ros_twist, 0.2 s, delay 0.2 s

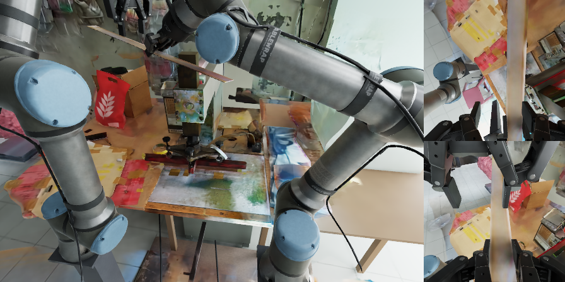R 279 101 597, 38 72 -57, 88 -47 0, 35. L 276 157 649, 5 11 -99, 89 -47 0, 64. Camera -392 -178 740, 82 13 -55, 15 -99 0

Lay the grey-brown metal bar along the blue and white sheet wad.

right_twist: {linear: {x: 0.000, y: 0.000, z: 0.000}, angular: {x: 0.00, y: 0.00, z: 0.00}}
right_gripper: {position: 0.000}
left_twist: {linear: {x: 0.013, y: -0.011, z: -0.008}, angular: {x: 0.00, y: 0.00, z: 0.00}}
left_gripper: {position: 0.064}
